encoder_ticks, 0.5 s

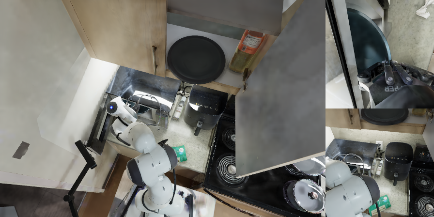R joints 9 13 31 -123 -36 144 -18, 497 371 184, 34 -3 -94, -94 7 -34, 6. Camera 17 -13 1474, 41 11 -91, 27 -96 0
2151,2196,2405,652,1636,3681,1843,6

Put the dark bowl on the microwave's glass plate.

2160,2219,2391,661,1609,3690,1859,0
